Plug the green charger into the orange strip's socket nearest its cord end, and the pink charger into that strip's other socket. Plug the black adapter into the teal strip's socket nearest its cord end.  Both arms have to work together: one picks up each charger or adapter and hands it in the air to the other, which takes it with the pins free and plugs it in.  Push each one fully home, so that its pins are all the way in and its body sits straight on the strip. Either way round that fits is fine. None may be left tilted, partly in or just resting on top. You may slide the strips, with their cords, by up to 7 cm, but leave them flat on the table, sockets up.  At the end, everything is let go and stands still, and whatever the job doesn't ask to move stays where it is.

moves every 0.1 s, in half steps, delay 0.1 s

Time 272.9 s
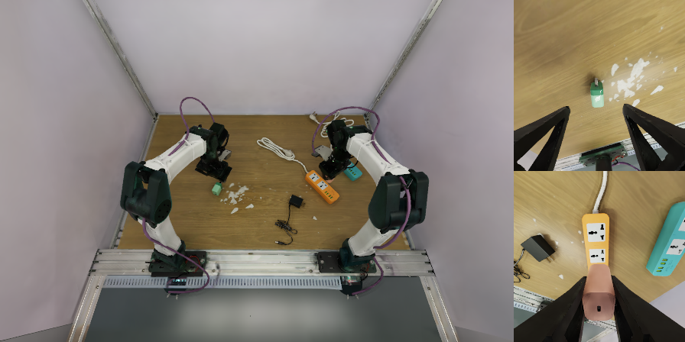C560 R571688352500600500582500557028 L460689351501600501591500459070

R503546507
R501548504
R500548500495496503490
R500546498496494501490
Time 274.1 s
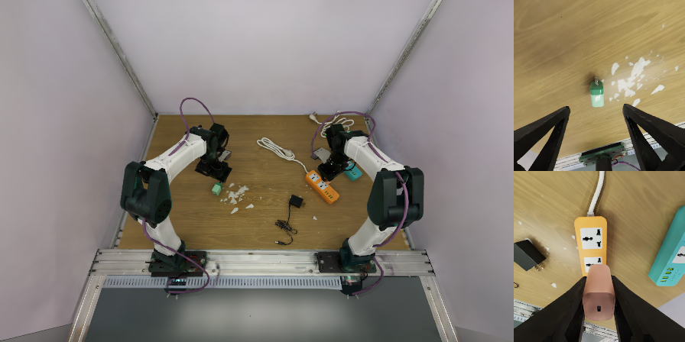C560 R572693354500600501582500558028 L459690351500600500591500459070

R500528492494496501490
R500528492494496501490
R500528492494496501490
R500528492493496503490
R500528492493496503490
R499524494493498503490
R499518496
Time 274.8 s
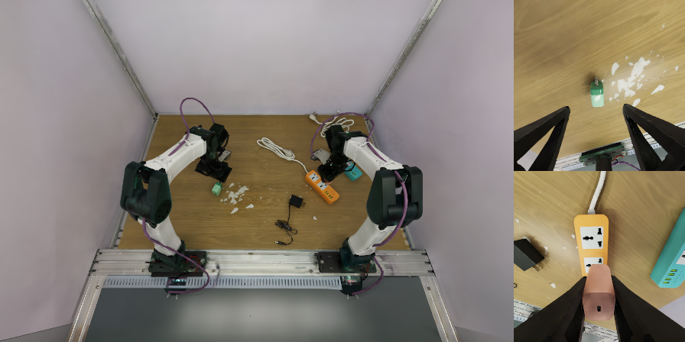C560 R572695353500600500581500558028 L459690351500600500591500459070

R501516496
R501516496
R501516496
R501516496
R501516496
R501516496
R499514496
R497510495
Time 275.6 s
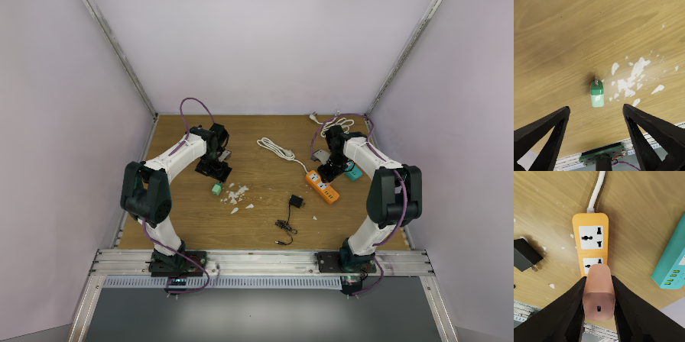C560 R572696353500600499581501558028 L459690351500600500591500459070

R496504499
hold
hold
hold
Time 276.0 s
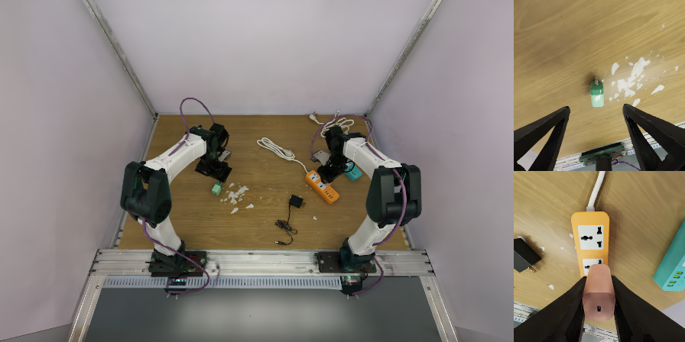C560 R572697353500600499581501558028 L459690351500600500591500459070

hold
hold
hold
hold
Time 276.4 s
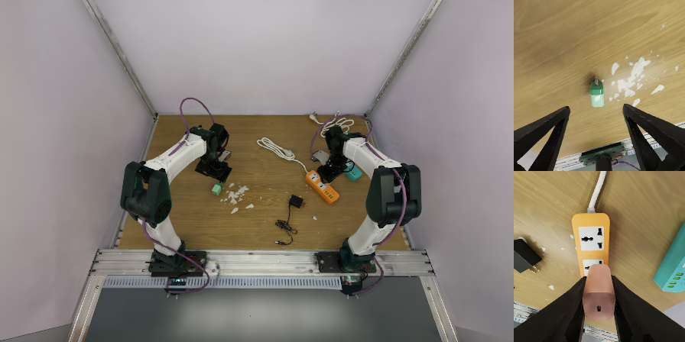C560 R572697353499600499581502559028 L459690351500600500591500459070

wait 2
R500502500
R500504500
R500506500
R500508498
R500510498
R500510498
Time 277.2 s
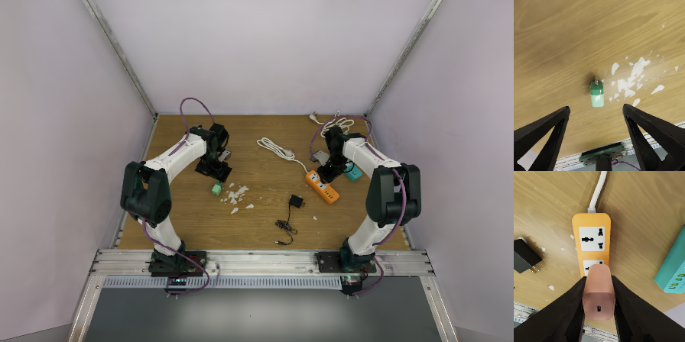C560 R572697353499600499581502559028 L459690351500600500591500459070

R500512500
R500514500
R500516500
R500516500
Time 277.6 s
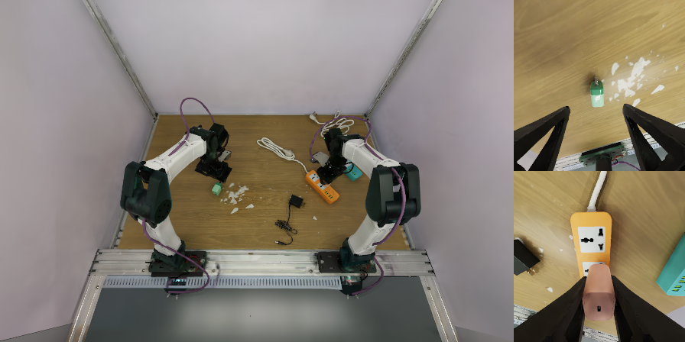C560 R572699353499600499581502559028 L459690351500600500591500459070

R500516500
R500516500
R500518500
R498520498
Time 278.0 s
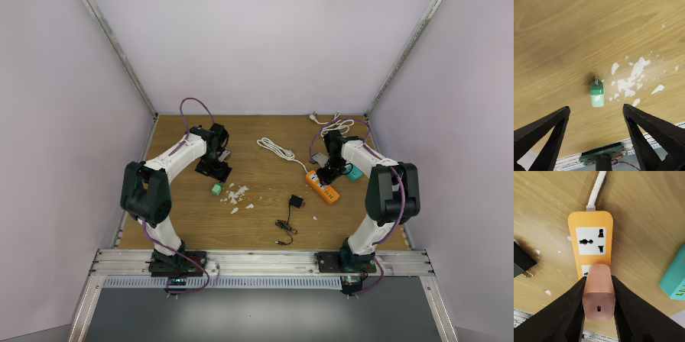C560 R572701353499600499581502559028 L459690351500600500591500459070

R500500500
R500500500
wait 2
R499508504
R499514504
R499522504
R500530500498500502490
R500536500
R500542500497500503490
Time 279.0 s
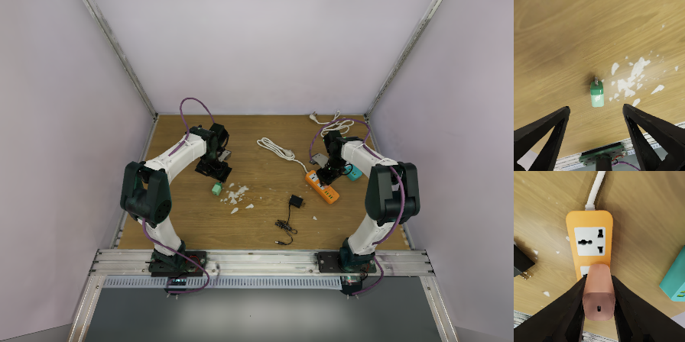C560 R572702353498600499581502559028 L459690351501600500591500459070

R500546500
R500500500500500500490
hold
hold
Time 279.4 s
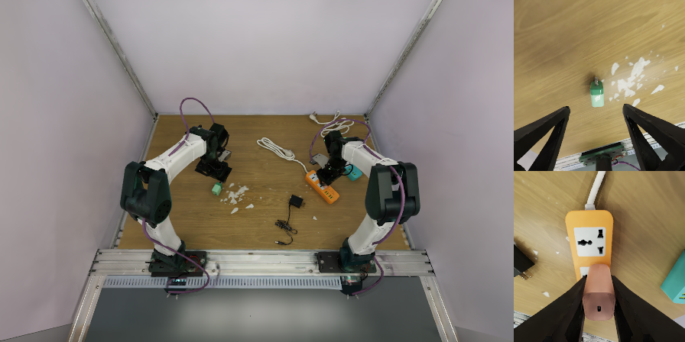C560 R572702353498600499581503559028 L459690351501600500591500459070

hold
R500502500500500500524 L500508500500496500500
R500502500500500500524 L500518498
R500502500500500500521 L502534498500490500500
L504544501500486500500
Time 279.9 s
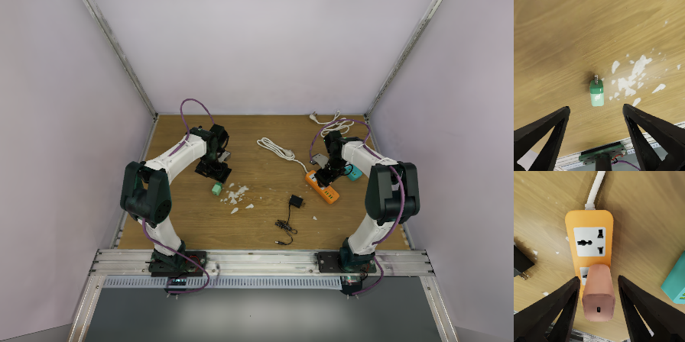C560 R572702353498600499581503559051 L459692349499600498592500460070

R500486500 L508550510504488499500
R500474500 L507554516507490497500
R500456500 L508558518505494497500
R500442502 L508556518505496497500
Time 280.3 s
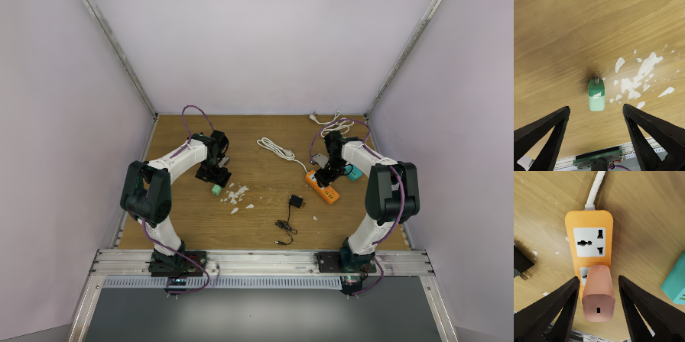C560 R572702353498600498581503559051 L458697348499600498593500464070

R499436504 L510550521
R500438500 L508544518
R501444496 L507538516
R501446496 L505532513
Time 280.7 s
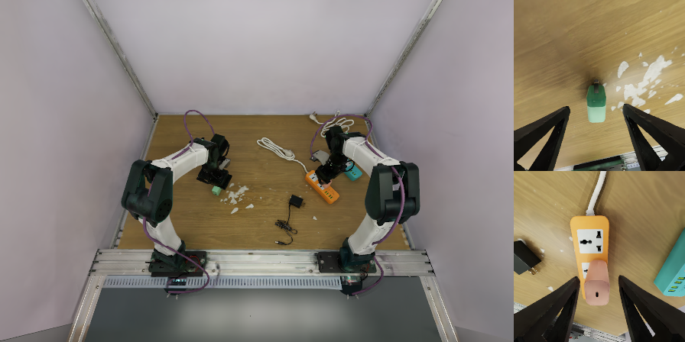C560 R572697354498600498581503559051 L459701348500600500594500465070

R501448496 L504530511
R500450498 L504528509
R500450498 L502528509
R500454498 L503528507
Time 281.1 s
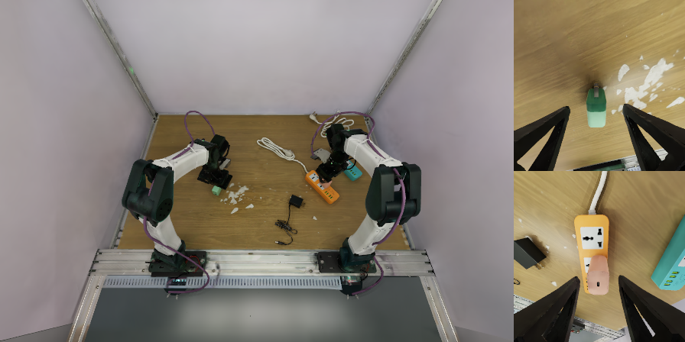C560 R572694354498600497581504559051 L459702349501600501594500465070

R500460500 L503530507
R500466500 L503530505
R500468500 L503528507
R500468502506500501500 L503526507
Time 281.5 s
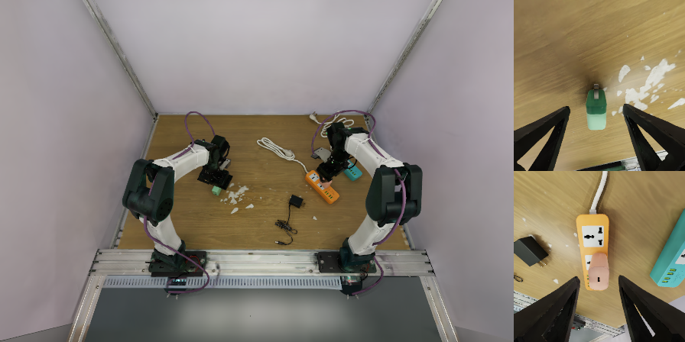C560 R572693353498600496581504559051 L459703349501600501594500465070

R500468502506500501500 L503524507
R500470502506500499500 L503524507
R500470502506500499500 L503524507
R502470502506500499500 L503520505
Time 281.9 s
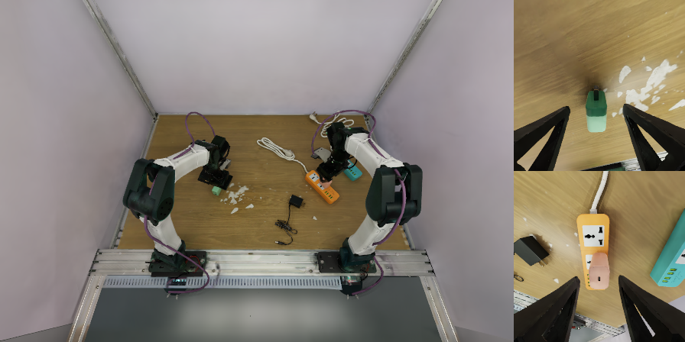C560 R572692353498600496581504559051 L459705349500600500594500465070

R502470502506500499500 L503512505
R500470502506500499500
R500470502506500499500
R502470502506500499500
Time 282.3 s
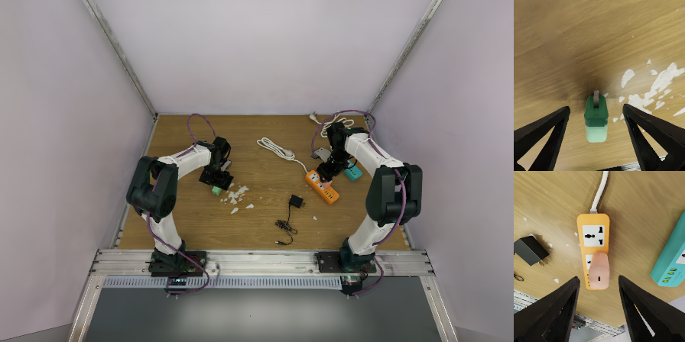C560 R572692353498600496581504559051 L459707350500600500594500465070

R501470504508500500500
R501470504508500500500
R501470504508500500500
R501470504508500500500
R501470504508500500500
R501472504506500499500
R500482502
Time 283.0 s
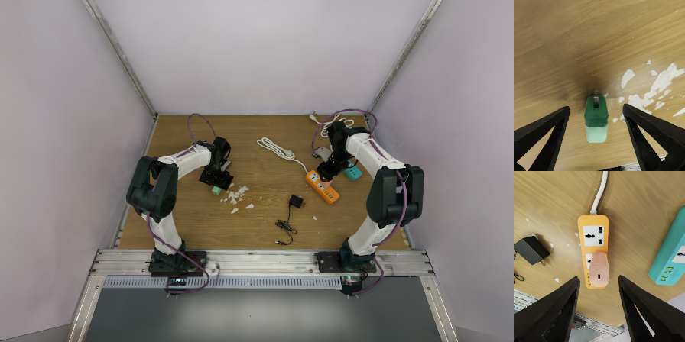C560 R572690354497600499581503559051 L459707350500600500594500466070

R500494498
R501504494
R501504496
R501504496
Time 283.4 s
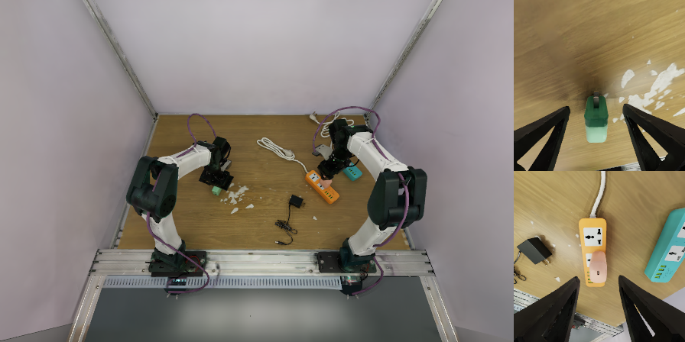C560 R572688354497600500581502559051 L459707350500600500594500466070

R501504496
R500504498
R500504498
R500504498
R500504498 L500498500500500500460
R500504498 L500498500500500500460
R500504498 L500498500500500500460
R500504498 L500498500500500500482
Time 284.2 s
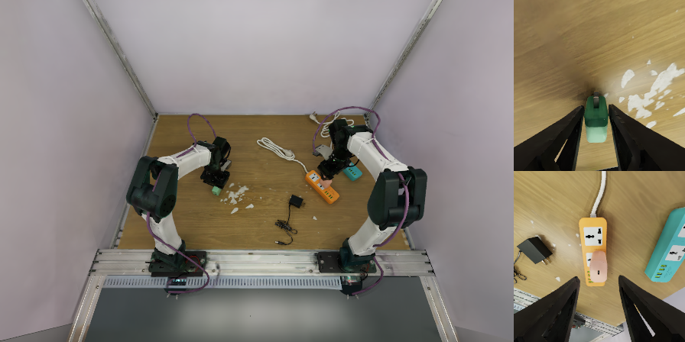C560 R572688354497600500581502559051 L459707350500600500594500466029

R500504498 L500498500500500500487
R500504498 L500498500500500500488
R500504498 L500498500500500500488
R500504500
R500504498
R488498489505500503506 L507474497
R476490478511500504506 L515450497
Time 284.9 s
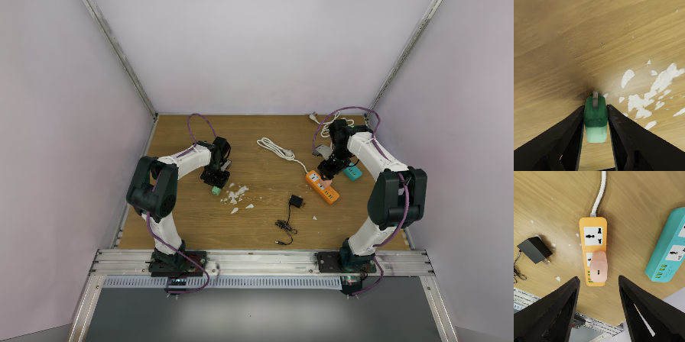C560 R572688354497600500581502559051 L459707350500600500594500466026

R461480465521498507500 L526422495493492496490
R446472456529498508500 L536402493488484491490
R451478469527500508500 L529416488486482491490
R449480473529502508500 L539428472478476489490
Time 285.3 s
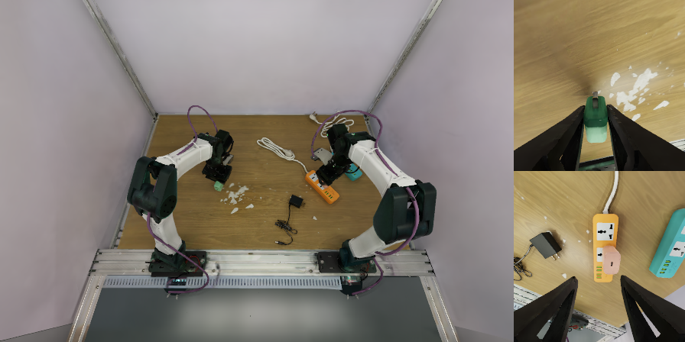C560 R568684347496600508579499562056 L463697352502600500595498469026

R448484475528504510500 L550442458468472487490
R456494476523504507500 L547454461470476487490
R453484473527504510500 L561462462468474485490
R454478478531508509500 L569472457466470487490
